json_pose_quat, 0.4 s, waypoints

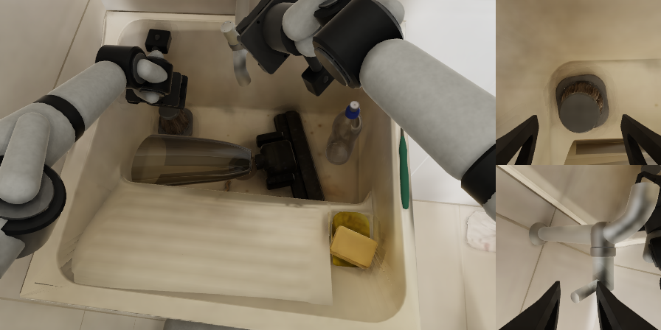R 568 -34 403, 62 53 -58, -76 59 -27, 31. L 607 175 145, 42 8 -91, 1 -100 -9, 69. Camera 165 -105 811, 40 11 -91, 13 -99 -6
{"right": {"position": [0.568, -0.034, 0.403], "rotation": [0.452, -0.446, 0.768, 0.084], "gripper": 0.031}, "left": {"position": [0.607, 0.175, 0.145], "rotation": [0.044, -0.976, 0.004, -0.212], "gripper": 0.069}}

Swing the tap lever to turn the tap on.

{"right": {"position": [0.568, -0.036, 0.400], "rotation": [0.450, -0.445, 0.769, 0.086], "gripper": 0.037}, "left": {"position": [0.604, 0.180, 0.101], "rotation": [0.045, -0.973, 0.005, -0.227], "gripper": 0.068}}
